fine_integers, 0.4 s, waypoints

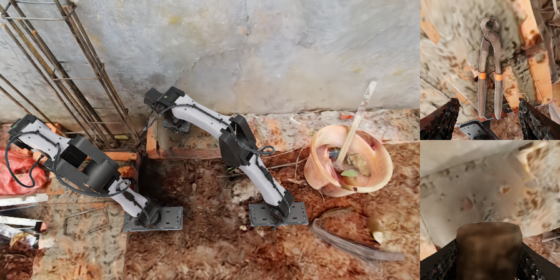R 334 120 88, 26 -11 -96, -33 -95 2, 53. L 168 489 118, -3 -6 -100, 88 -48 0, 66. Camera -177 32 948, 46 -2 -89, -4 -100 0
33375,11973,8766,30083,-5012,4283,5281,16825,48939,11772,26667,15868,-963,6556

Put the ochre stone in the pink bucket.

29354,-2391,13592,30174,-5085,4150,4732,16824,48941,11784,26676,15860,-980,6606
